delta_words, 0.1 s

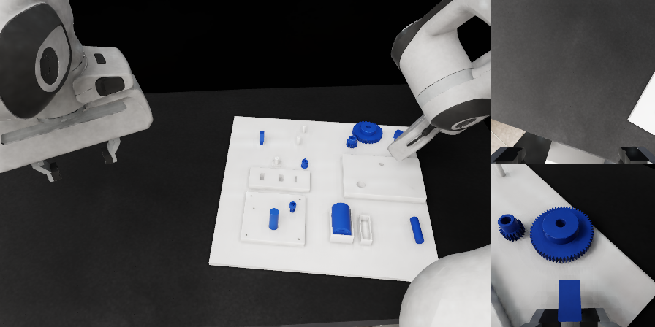R 323 672 731, -35 88 32, 69 1 72, 11. L -214 454 449, 3 100 0, 91 -2 41, 58. Camera 710, 0 71 70, 100 0 0

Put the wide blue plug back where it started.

R right 2 down 17 away 8 tipaway 1 close 11 L left 10 down 1 near 11 tipleft 1 close 1
